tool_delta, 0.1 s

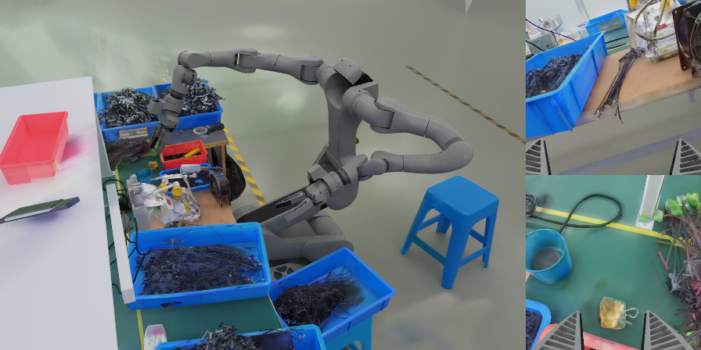R -458 1021 1696, -41 87 -28, -56 0 83, 59. L 74 1066 1319, -87 37 -34, -23 31 92, 119. Camera 1112, 0 56 83, 100 0 0

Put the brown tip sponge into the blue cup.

R505500529492496514501 L500500500500500500499
